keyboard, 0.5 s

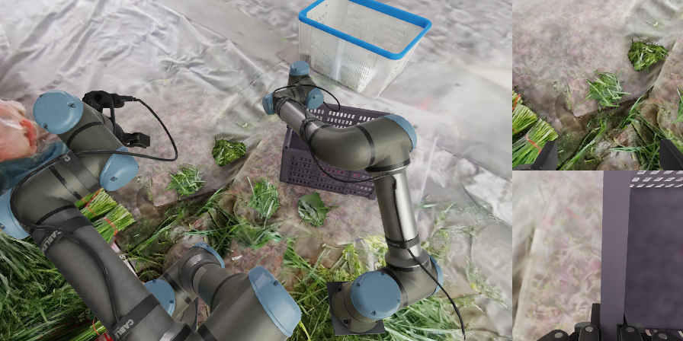R 151 998 929, -2 100 0, 97 2 -23, 14. L -361 622 506, -4 87 48, 100 2 3, 88. Camera 1237, -1 83 56, 100 1 0

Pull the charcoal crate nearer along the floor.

R> a7 f1 x13
